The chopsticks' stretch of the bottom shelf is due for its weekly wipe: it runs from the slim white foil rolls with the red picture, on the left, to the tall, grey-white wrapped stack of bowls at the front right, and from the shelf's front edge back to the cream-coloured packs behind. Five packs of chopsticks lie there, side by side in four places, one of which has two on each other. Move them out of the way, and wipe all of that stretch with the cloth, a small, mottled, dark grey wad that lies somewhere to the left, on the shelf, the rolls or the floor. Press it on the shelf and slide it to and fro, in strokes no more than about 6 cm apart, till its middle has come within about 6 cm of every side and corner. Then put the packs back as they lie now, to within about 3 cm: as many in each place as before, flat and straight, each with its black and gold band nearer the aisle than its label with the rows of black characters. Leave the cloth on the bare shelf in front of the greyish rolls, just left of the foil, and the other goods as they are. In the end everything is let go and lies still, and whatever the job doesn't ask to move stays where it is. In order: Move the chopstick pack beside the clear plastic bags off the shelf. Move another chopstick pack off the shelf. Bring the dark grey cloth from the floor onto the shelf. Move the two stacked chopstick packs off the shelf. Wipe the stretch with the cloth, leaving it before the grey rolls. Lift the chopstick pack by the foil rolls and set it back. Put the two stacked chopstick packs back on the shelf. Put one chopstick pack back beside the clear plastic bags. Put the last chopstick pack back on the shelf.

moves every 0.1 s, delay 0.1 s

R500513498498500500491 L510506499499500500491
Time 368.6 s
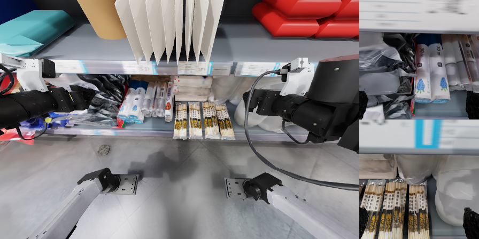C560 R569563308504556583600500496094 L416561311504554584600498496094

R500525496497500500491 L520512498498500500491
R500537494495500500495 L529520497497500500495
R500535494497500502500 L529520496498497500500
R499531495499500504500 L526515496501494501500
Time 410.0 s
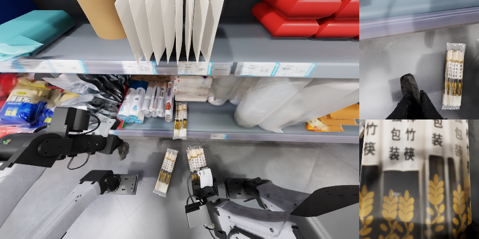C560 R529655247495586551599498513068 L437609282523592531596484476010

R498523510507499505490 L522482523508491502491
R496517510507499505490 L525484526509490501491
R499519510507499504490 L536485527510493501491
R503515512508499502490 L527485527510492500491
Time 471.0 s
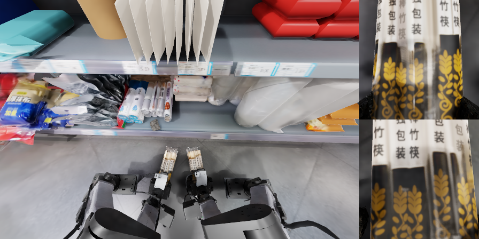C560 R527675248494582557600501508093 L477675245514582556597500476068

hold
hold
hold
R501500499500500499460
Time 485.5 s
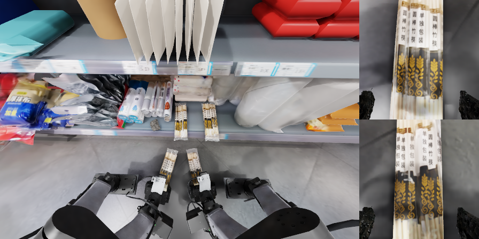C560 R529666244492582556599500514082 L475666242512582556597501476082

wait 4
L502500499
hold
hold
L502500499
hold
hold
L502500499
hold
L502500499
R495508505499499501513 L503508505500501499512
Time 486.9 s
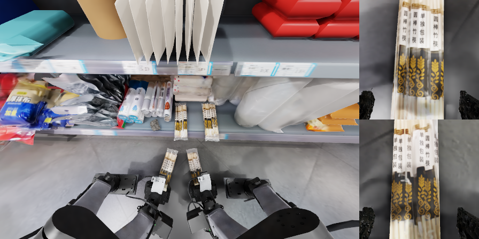C560 R529666244492582557599499514082 L475666242512582556597502476082

R492516510499498501513 L505515510500502499512
R490523510499498501507 L504523512500502499507
R486524507499498503500 L504525510
R483516501498497505500 L506518504
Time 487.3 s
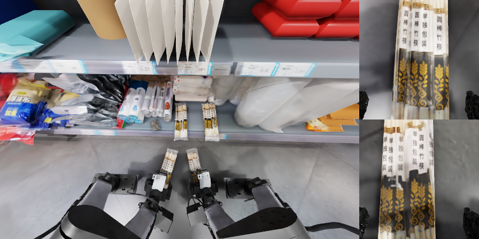C560 R531671247496582557599495514093 L475670245512582556597503476093

R481514499498497506500 L508516501499501497500
R480513498498498506500 L507514500
R483514499499498505500 L504515501
R484510499499499505500 L505511501
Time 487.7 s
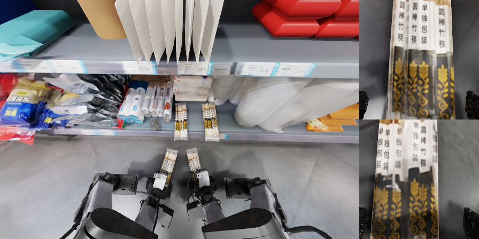C560 R531676248495582557599495515093 L475675245513582556597502474093

R483507499498499506500 L507510500
R484507499498499506500 L508509500
R486509499499499505500 L507511500
R488510499499499504500 L508511499
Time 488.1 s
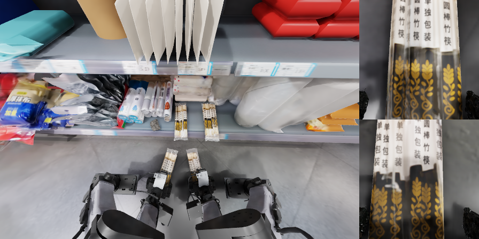C560 R531678248494582557599497515093 L474678246513582556597502474093

R488510499499499504500 L508511499
R486506498499499505500 L508508499
R485503498499499505500 L507505500
R485501498499499505500 L506503500
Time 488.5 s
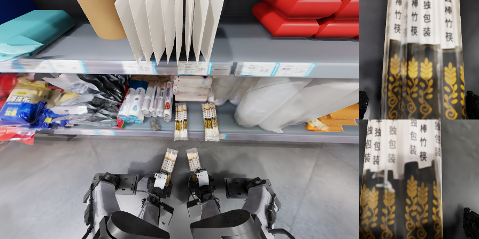C560 R532681248495582557599496515093 L475680245513582555597502474093

R485501498499499504500 L505503500
R486501498499499504500 L505503500
R487501498499499504500 L505502501
R490501499499499503500 L504502501
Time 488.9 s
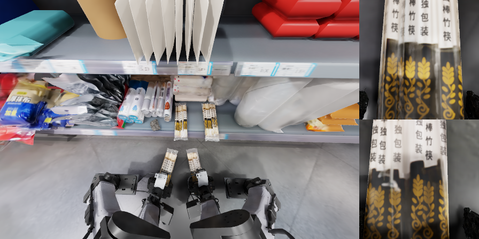C560 R530681248493582556599498515093 L475681245514582555597501474093

R494500501 L502501501
R496500501
R498500500
hold
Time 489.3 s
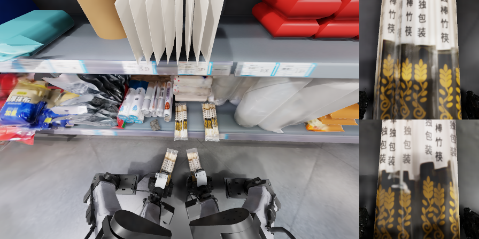C560 R528681248491582556599500516093 L476681246514582555597500475093

hold
hold
hold
R500500500500500500460 L500500499500500501460
R500500500500500500460 L500500499500500501460
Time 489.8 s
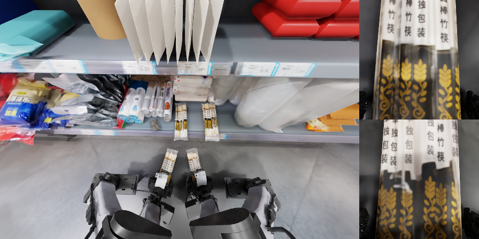C560 R528681248491582556599500516084 L476681246514582555597500475084

R500500500500500500460 L500500500500500501460
R501500500500500500460 L497500500500500501460
R501488500500500500460 L497500501500500501460
R501475500500500500460 L497500501500500501460
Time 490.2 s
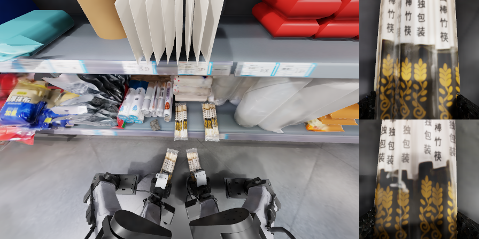C560 R528681248491582556599500516068 L477681245515582555597500475068

R500461500 L497500501
R501450501 L497500501
R507457503501500497490 L497500500
R514456505502500494490 L498487500
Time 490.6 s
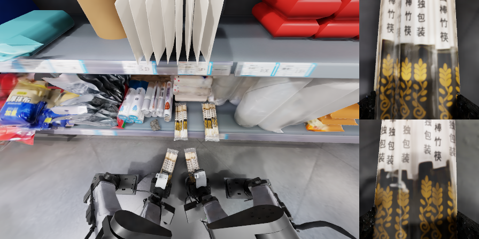C560 R524671246485583554598507516068 L477681245515582555597500475068

R518453507503501492490 L499475500
R517445507503501493490 L500457500
R516442507502501493490 L500444500
R517442507503501492490 L497440501
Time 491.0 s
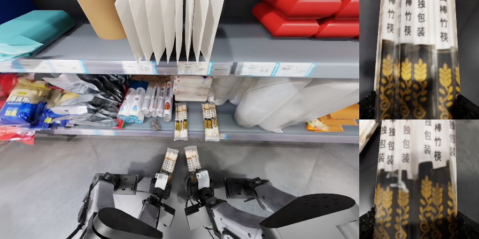C560 R524657246485583554598507516068 L478674245516582554597498474068

R516442507503501492490 L491442503502499504490
R515441507503501493490 L486444506502499506490
R516441507503501493490 L486444506502499506490
R516440509503501493490 L490442504502499505490
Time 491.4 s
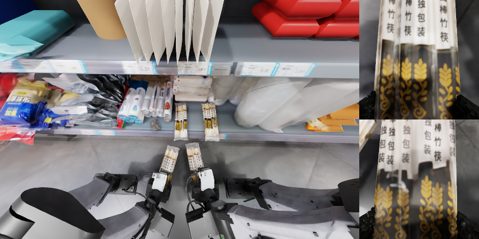C560 R525640247486583554599507515068 L478656245517582554597497474068

R516439509503501493490 L493441502501499504490
R520443523503503493490 L493441502501499504490
R524447535503505494490 L492440503501498504490
R528463545503506494490 L491446504501498504490
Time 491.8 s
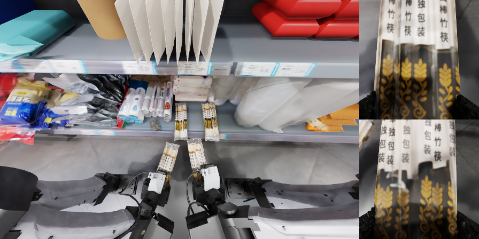C560 R525624250489583554599506512068 L479639245516582554596498474068

R526476546503504494490 L492451504501498503490
R522485544503503495490 L492456505501498503490
R515490530502500496490 L493467504
R516493529502499498490 L501470511
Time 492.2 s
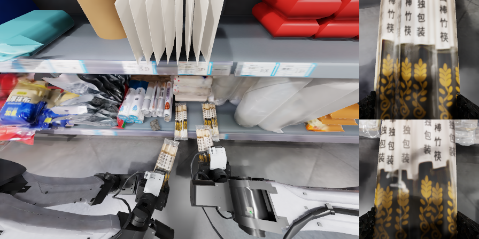C560 R533617264499583555600501501068 L478626245514582555597501474068

R516494531502499500490 L508471518500500500490
R518494538502501502490 L516467523
R509494527501500503490 L515471515499503497490
R509495523501497504490 L520478518500504497490
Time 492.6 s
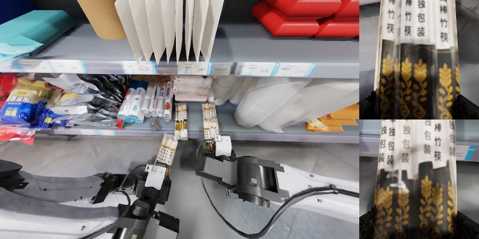C560 R541617275506583556600495496068 L480620251510582556597503477068

R512496524500496505490 L525484524500505498490
R520495529501498506490 L533486531500504496490
R512494522501496506490 L534487522499505494490
R509494521502494506490 L538490520499505494490
